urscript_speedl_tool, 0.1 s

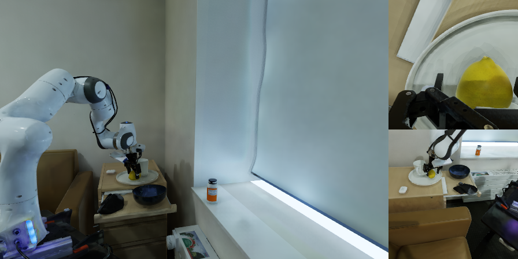R -376 475 1399, 3 98 20, -71 -12 69, 85. Camera 547, 0 13 99, 100 1 0

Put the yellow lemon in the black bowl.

speedl(in_tool([-0.003, 0.001, -0.005, 0.00, 0.00, 0.00]), a=5)
rq_move(0)
